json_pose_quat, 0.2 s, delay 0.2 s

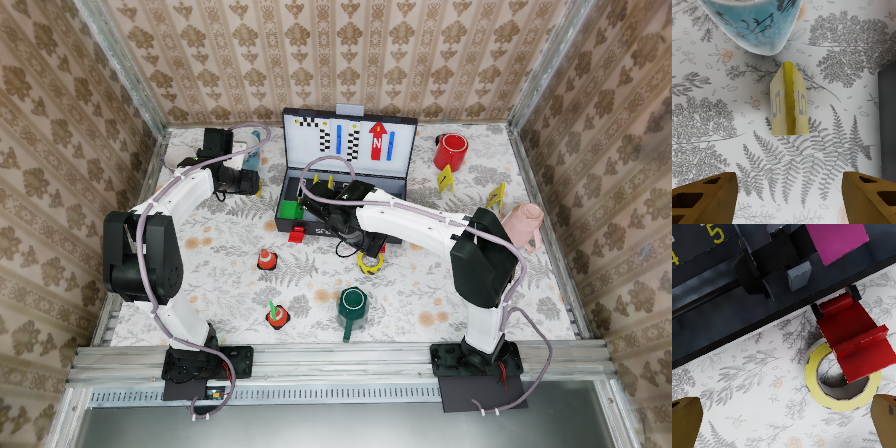R 271 -41 109, 33 -15 -93, -53 -84 -5, 84. L 430 256 114, 52 -6 -85, -11 -99 1, 50. Camera -159 8 901, 51 0 -86, -1 -100 -1
{"right": {"position": [0.271, -0.041, 0.109], "rotation": [0.027, 0.943, -0.277, 0.183], "gripper": 0.084}, "left": {"position": [0.430, 0.256, 0.114], "rotation": [0.017, 0.961, -0.051, 0.273], "gripper": 0.050}}

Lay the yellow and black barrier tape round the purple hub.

{"right": {"position": [0.236, -0.058, 0.106], "rotation": [0.050, 0.932, -0.318, 0.166], "gripper": 0.093}, "left": {"rotation": [0.017, 0.960, -0.051, 0.274], "gripper": 0.049}}
